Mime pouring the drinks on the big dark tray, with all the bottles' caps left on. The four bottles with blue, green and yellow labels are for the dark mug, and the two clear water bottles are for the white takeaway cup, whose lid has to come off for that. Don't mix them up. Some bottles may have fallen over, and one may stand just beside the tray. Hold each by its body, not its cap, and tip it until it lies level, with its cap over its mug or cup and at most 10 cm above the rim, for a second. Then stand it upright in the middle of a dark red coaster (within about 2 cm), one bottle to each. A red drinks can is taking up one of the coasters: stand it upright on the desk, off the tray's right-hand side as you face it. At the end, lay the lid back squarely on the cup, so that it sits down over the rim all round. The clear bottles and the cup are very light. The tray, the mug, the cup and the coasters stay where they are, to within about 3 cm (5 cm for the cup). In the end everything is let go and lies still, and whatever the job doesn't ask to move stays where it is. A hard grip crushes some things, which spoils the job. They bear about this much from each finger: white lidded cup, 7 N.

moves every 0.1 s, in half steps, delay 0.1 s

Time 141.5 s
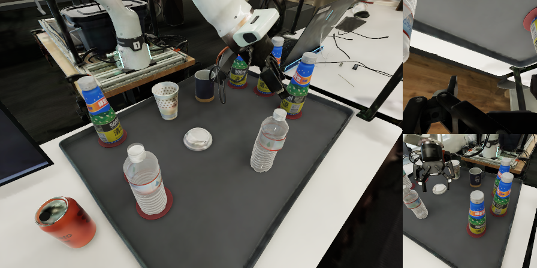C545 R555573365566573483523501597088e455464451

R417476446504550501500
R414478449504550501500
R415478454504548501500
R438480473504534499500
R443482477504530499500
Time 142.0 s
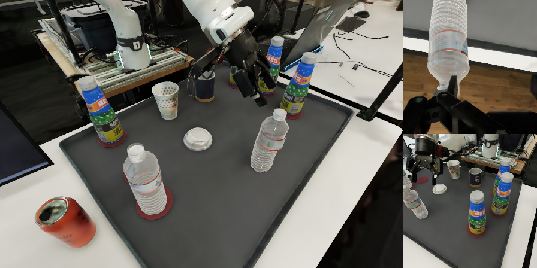C545 R540571353557574464551502586088e454462452

R448482480504528499500
R450484480504526499500
R458484485503522497500
R474492489503516497500
R487498491503512497500
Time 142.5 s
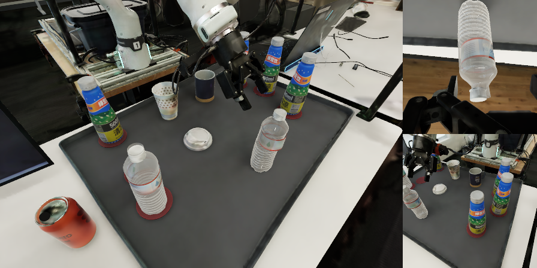C545 R532570348551574457564501577088e453462452

R493502492503510497500
R498506488502508499500
R500510485502508499500
R502510480502508499500
R506510477501508498500
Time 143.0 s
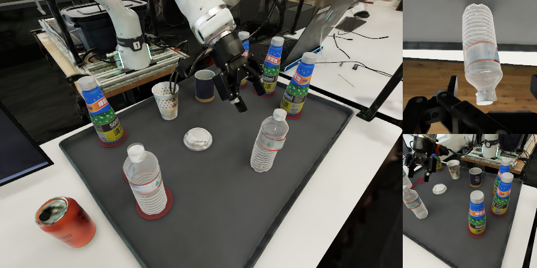C545 R531572347549575455567500574088e454463452

R508506479499506498500
R507502481
R508498485
R507494488
R507492489
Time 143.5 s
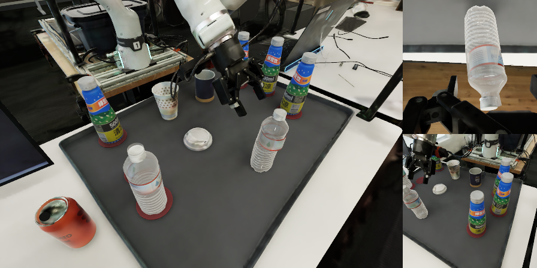C545 R531574345548575455568500573088e455464451

R507492489
R506494492
R505498494
hold
hold
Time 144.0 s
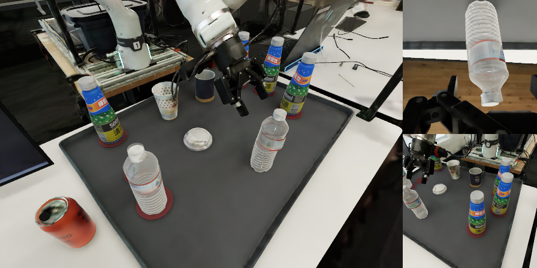C545 R531572344549574454569500573088e455464450

hold
hold
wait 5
R512522486
R525544474
R537560464
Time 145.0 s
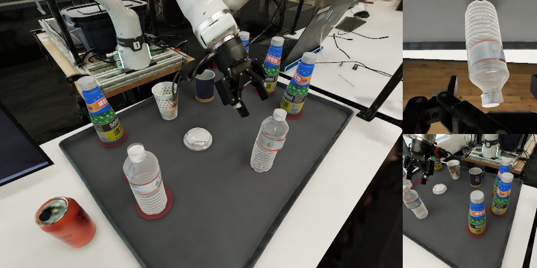C545 R532573344548574454569500572088e456465450

R534556467
R532552467
R530542468
R527532471
R525526474
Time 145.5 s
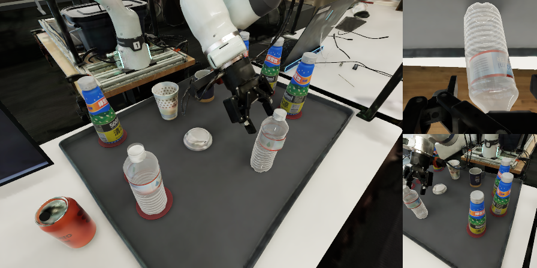C545 R537583339548575455569499572088e461473444

R520522477
R517520480
R513518481
R512518484
R512518484
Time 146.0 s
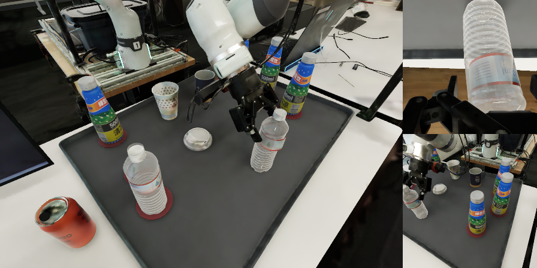C545 R540587336549574454569499572088e464478442

R510516484
R507512488
R505508490
R502504493
R501502496
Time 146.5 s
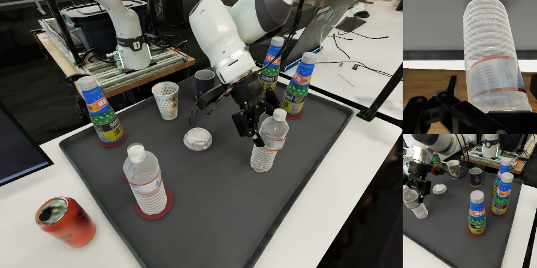C545 R542589335549574454569500572088e465480440

hold
hold
hold
R499502498500500500460
R499502498500500500460
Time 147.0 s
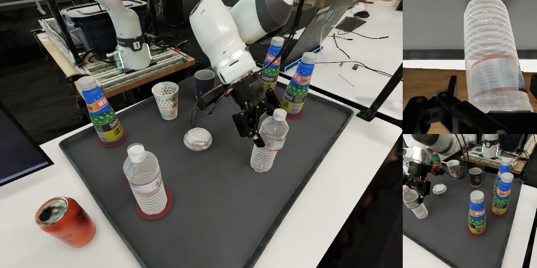C545 R542589334548574454569500572087e465481440

R499500498500500500460
R500500500500500500460
R500500500500500500460
R500500500500500500460
R500500500500500500460
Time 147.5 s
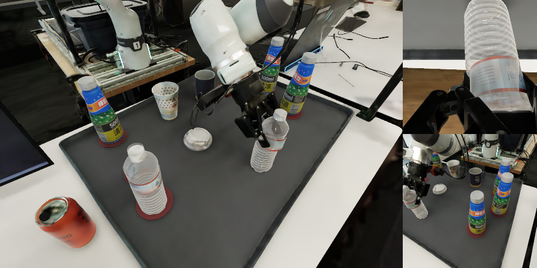C545 R542589334548574454569500572060e465481440

R500500500500500500460
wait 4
R497456503502502499490
R493410506504502499490
R474408531515510495490
R454424568528514489490
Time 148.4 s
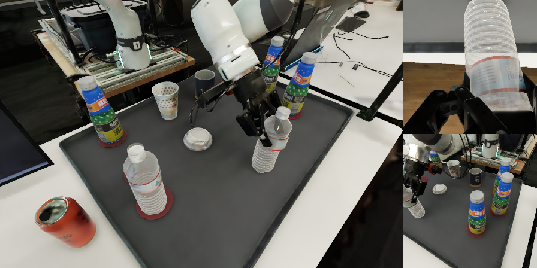C545 R542584331547574452571501571060e465479442

R430454594542520485490
R415476605547522484490
R411486608552524484490
R414488611553526482490
R419486614553526482490
